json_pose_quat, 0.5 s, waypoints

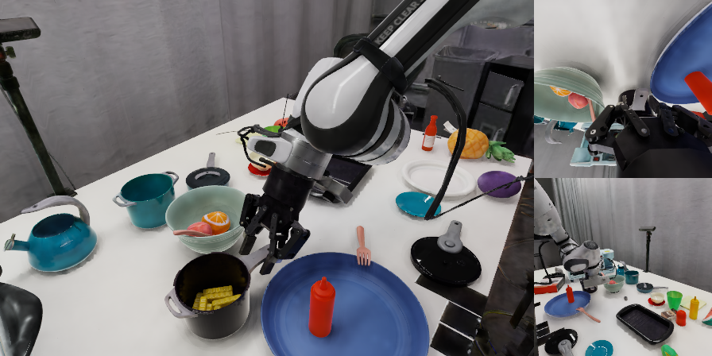R 599 299 66, 9 52 -85, -98 17 1, 54. Camera 311 588 487, 56 -63 -53, -76 -65 -3
{"arm": {"position": [0.599, 0.299, 0.066], "rotation": [0.208, -0.617, 0.737, 0.178], "gripper": 0.054}}

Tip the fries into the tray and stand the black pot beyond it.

{"arm": {"position": [0.599, 0.298, 0.065], "rotation": [0.209, -0.621, 0.735, 0.177], "gripper": 0.000}}
